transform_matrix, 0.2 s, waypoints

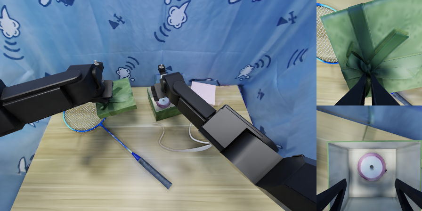R 618 -2 99, 36 13 -92, 30 -95 -2, 80. L 529 232 185, 18 2 -98, 6 -100 0, 8. Base. Camera 218 23 636, 53 1 -85, 0 -100 -1
right matrix: 0.884 0.302 0.358 0.618 0.273 -0.953 0.129 -0.002 0.380 -0.016 -0.925 0.099; gripper: 0.080
left matrix: 0.982 0.064 0.180 0.529 0.062 -0.998 0.016 0.232 0.181 -0.005 -0.984 0.185; gripper: 0.008
base: 0.000 0.000 0.000

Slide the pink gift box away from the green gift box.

right matrix: 0.865 0.305 0.399 0.626 0.280 -0.952 0.120 -0.011 0.417 0.008 -0.909 0.129; gripper: 0.079
left matrix: 0.981 0.059 0.184 0.530 0.057 -0.998 0.014 0.231 0.184 -0.003 -0.983 0.185; gripper: 0.004
base: 0.000 0.000 0.001
